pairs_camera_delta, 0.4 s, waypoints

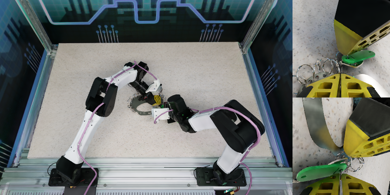R 99 45 1045, -31 -24 92, -11 -95 -28, 3. L 61 27 1067, 72 66 22, -45 68 -58, 3. Camera 953, -1 -50 -86

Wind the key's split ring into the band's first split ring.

R: position x=-2 y=+5 z=+1 rotation rx=-1.0 ry=-0.5 rz=-0.9 grip=-3 | L: position x=+0 y=-1 z=+0 rotation rx=+0.1 ry=+0.0 rz=-0.1 grip=-3
